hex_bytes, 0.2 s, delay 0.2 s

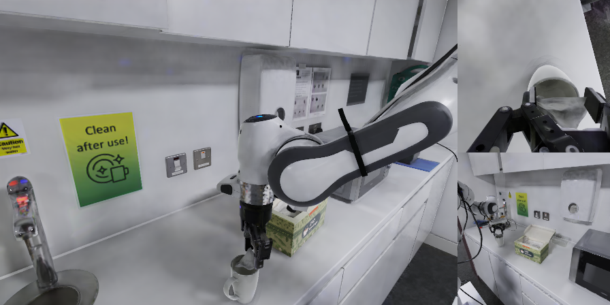R 61 423 473, 0 100 1, 29 1 -96, 58. Camera 552, 0 31 95, 100 0 0

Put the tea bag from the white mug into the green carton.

9167317957F37C178F728
